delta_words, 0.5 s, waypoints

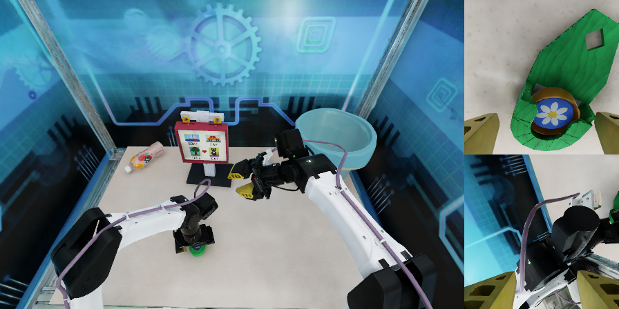R 2 505 374, -87 48 14, 42 85 -32, 46. L -136 783 309, 1 100 -1, 97 0 26, 75. Camera 807, -1 72 69, 100 1 0

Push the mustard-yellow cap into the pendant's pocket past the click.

R right 0 tipaway 0 open 1 L right 1 up 1 away 1 ccw 24 close 1
